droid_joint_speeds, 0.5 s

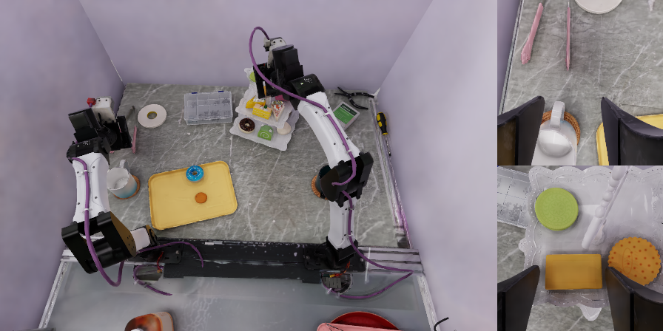R joints 27 117 126 -44 4 3, 498 -63 281, 76 31 -57, 37 -93 0, 69. L joints 24 71 60 -30 11 9, 326 422 194, 76 13 -64, 17 -99 1, 57. Camera -161 -13 972, 46 1 -89, 4 -100 1

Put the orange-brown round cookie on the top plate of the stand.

[0.00, -0.01, -0.02, 0.01, 0.00, 0.00, 0.24, 0.00, 0.00, 0.00, 0.00, 0.00, 0.00, 0.36]
